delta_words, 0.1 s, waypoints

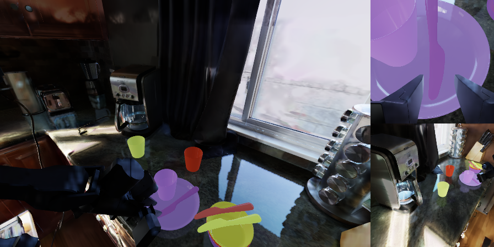R -78 427 272, 57 74 36, 53 0 -85, 32. Camera 478, 1 47 88, 100 -2 0

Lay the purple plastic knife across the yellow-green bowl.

R right 7 down 8 away 4 tipaway 0 open 1
